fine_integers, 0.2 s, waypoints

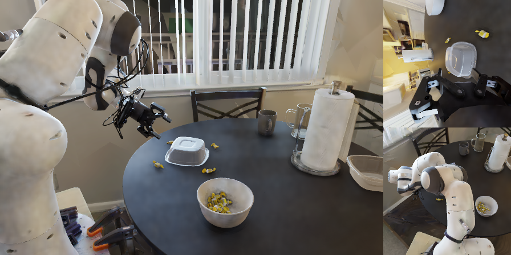R 502 369 110, 57 -63 -53, -36 39 -85, 88. Camera 46 -503 541, 51 76 -39, 83 -56 0
50192,36943,11014,-9017,23133,-12887,8840

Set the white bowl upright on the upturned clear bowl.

50461,35254,12928,-8844,23955,-12010,4818
